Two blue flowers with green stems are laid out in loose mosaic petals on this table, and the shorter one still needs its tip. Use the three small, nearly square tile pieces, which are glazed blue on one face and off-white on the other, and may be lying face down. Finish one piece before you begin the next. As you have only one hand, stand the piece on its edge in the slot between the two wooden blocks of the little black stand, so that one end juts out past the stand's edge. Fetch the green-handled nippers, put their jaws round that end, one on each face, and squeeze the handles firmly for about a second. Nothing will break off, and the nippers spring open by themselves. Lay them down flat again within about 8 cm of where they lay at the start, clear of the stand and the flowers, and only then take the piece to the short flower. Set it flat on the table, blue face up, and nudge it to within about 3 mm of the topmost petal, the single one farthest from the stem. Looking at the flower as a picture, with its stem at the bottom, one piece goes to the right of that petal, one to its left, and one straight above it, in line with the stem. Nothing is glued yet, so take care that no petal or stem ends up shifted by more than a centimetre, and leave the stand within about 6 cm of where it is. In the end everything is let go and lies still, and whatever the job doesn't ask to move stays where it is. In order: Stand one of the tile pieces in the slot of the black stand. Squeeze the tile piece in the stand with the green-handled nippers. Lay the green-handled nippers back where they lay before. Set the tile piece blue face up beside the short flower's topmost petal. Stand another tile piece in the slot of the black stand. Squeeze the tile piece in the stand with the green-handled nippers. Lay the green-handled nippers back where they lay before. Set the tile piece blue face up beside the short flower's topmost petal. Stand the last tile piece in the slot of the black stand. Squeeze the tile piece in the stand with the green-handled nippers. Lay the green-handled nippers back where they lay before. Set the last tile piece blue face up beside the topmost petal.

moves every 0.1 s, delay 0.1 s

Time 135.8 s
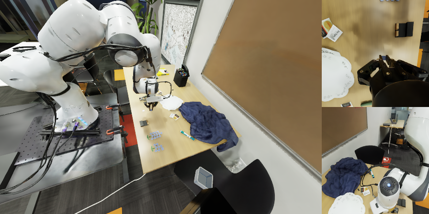C547 R490680402500599489405497469021e467523344

R494485466525496507490
R495487466525496507490
R495489467525497507490
R494491471526497508490
R494492475528498508490
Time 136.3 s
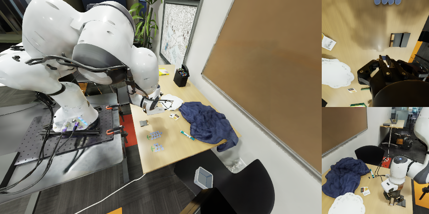C547 R489678386488597521406496466021e461528312

R495492478529498508490
R496492479530498507490
R496494481530498507490
R498495485528498506490
R502496491523498504490
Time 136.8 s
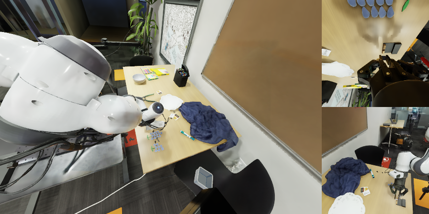C547 R485678374478584550406496465021e448542284

R506500497519498502490
R508503501515497502490
R508503503511497501490
R509503503507497500490
R509502502505497499490
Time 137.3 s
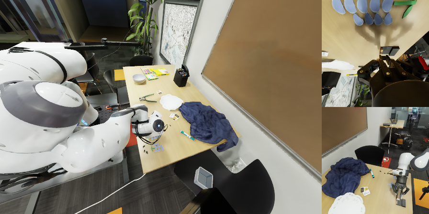C547 R485682374475576561406498465021e438554274

R507500501503497499490
R507501499503497499490e503502502
R506502498502498499490
R505503497501497499490
R505502497501497498490
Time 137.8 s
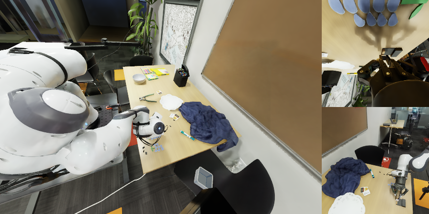C547 R485684374475574562406498465020e438557274

R505500498501497498490
R506498498501498498490
R506498498
R506498498
R506498498
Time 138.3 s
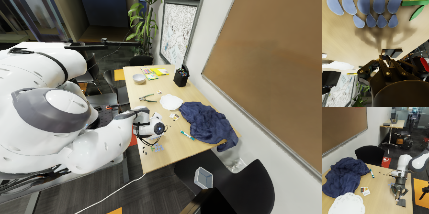C547 R485684374475574562407498464020e439557275

R505498498
R504497499
R502497500
R501497500
R500498500
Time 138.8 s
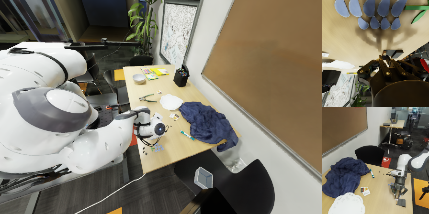C547 R487684374475574563407500463020e439557275

R499498499
R498499499
R498499499
R498499499
R499499499
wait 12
R499502500
R499504500
R499505500
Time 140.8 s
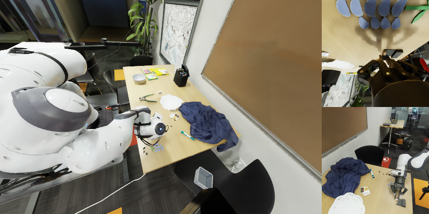C547 R487684374475574562407500463020e439557275

R499507500
R499508500
R499510500e507501505
R499511500e508502506
R500512500
R501511499
R503509499
R503508499
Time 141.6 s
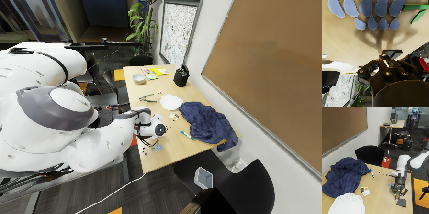C547 R486685374473573563407498463020e440557276

R503508499
R503507500
R502506500
R502504501
R501502500
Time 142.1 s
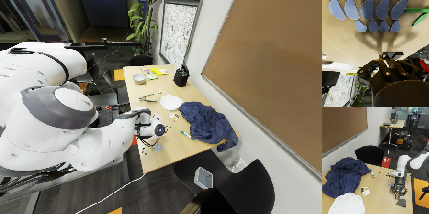C547 R486687374475574562407499463020e441557276

hold
hold
hold
R500501500500499500527
R500501500500499500527
R500501500500500500527
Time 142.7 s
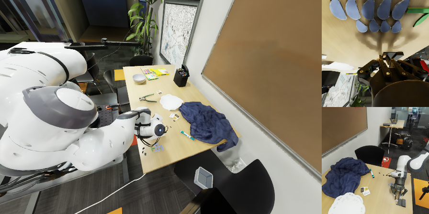C547 R486687373475574562407500463028e441557276

R500500501500500500519
R500499502500500500511
R500499502
R500499502
hold
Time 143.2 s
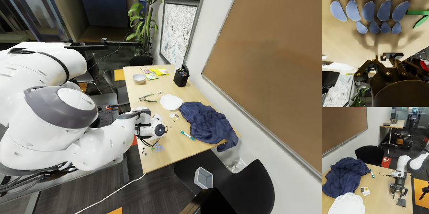C547 R486687373475574562407500462048e441557277

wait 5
R499493500
R499487500
R498472500500500501488
R496459499500500501488
R494463496500500501491
R491473494
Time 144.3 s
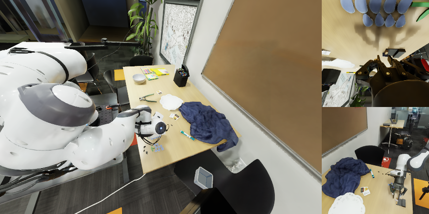C547 R489680375476574563407502463035e441555276

R489484493499500503500
R489491495499500503500
R491493496500500503500
R492494497500500503500
R494494496
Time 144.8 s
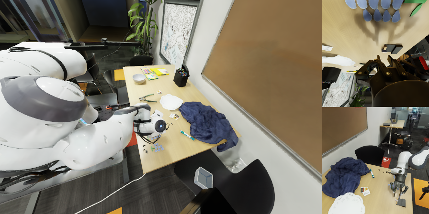C547 R487678374476574563407501462035e439551275

R496495497
R498497498
hold
hold
hold
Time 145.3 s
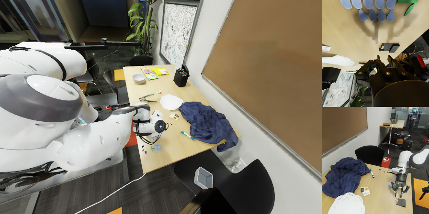C547 R486676373474574562407500463035e439550275

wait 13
R499501515495494500500
R497501529490488499500
R498502528489488499500
R499502532486485498500
R501502531484483497500
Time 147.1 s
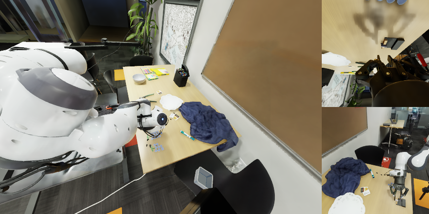C547 R483676384468577555412496453035e447548282

R501502521487486497500
R500501523487484497500
R500502524487482496500
R501502518489485496500
R501503523489484495500
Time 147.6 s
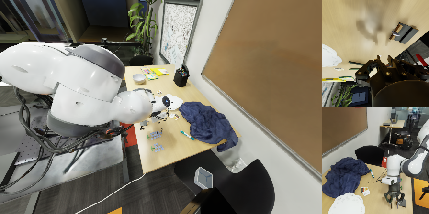C547 R481676397460584538423491437035e461543299

R501503527489482494500
R502503521490485494500
R502502526491483492500
R502502529491482490500
R503502522493485491500
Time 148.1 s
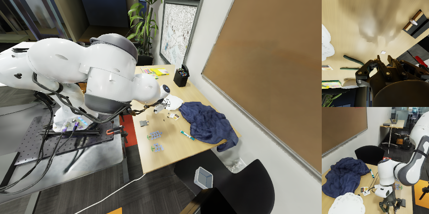C547 R479677410459589522437490423035e468541315

R503502526493484490500
R504502528494482488500
R506502520495485489500
R505502525495484487500
R506502528495483485500
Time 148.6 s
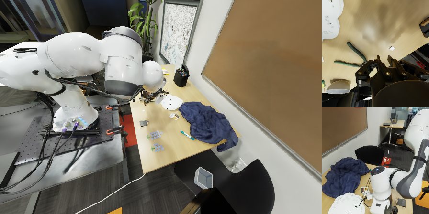C547 R477677423466594510453493412035e472539331

R506502519496487488500
R506502523496486486500
R507503523497486484500
R508504516497488486500
R508504517498489486500
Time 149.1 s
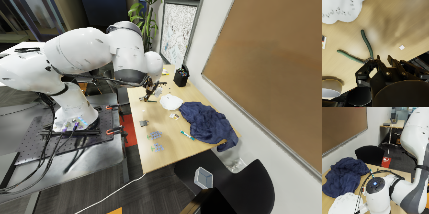C547 R476677434479598503469496405035e472537344

R509503516498491487500
R510503515499492487500
R509503513499493488500
R509503510500494490500
R509504507500496492500
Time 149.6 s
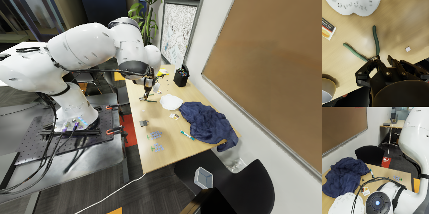C547 R475677441491600499480497402035e471536353

R509505505501497493500
R509507504501497493500
R509508504501497494500
R508508505501497494500
R507507504501498495500
